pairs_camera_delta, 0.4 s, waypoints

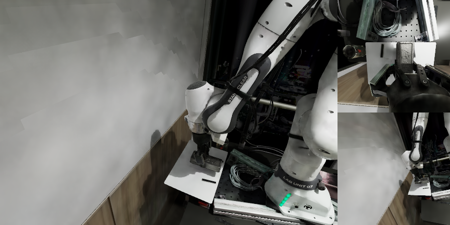R 154 207 816, 18 87 45, -43 48 -76, 51. Camera 717, 0 -84 -54

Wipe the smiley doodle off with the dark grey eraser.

position x=-2 y=+17 z=+12 rotation rx=-0.3 ry=+0.6 rz=+0.4 grip=-40
